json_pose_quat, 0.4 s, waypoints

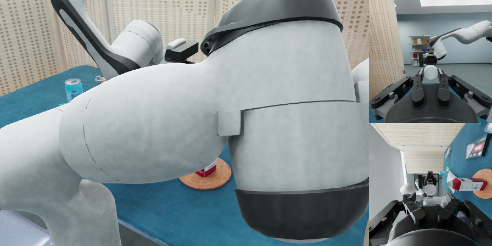R 435 -383 284, -6 100 0, -1 0 -100, 85. L 433 -319 287, 5 -100 0, -100 -5 -1, 38. Camera -247 -615 622, 72 47 -51, 55 -84 0
{"right": {"position": [0.435, -0.383, 0.284], "rotation": [0.706, -0.707, -0.017, 0.022], "gripper": 0.085}, "left": {"position": [0.433, -0.319, 0.287], "rotation": [0.486, 0.511, -0.487, 0.516], "gripper": 0.038}}

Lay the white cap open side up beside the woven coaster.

{"right": {"position": [0.435, -0.378, 0.285], "rotation": [0.707, -0.707, -0.016, 0.022], "gripper": 0.056}, "left": {"rotation": [0.486, 0.511, -0.486, 0.515], "gripper": 0.000}}
